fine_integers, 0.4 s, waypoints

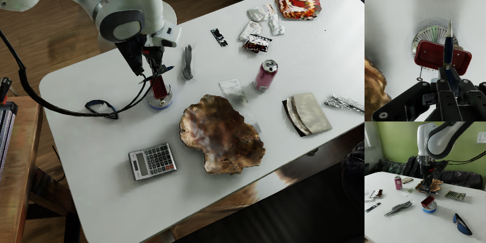R 607 257 148, 2 -4 -100, -44 90 -4, 10. Camera 648 -308 897, 4 45 -89, 100 -8 0
60655,25683,14822,-7052,30532,-649,1034

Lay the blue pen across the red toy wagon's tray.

60701,26017,11027,-7046,30565,-627,42
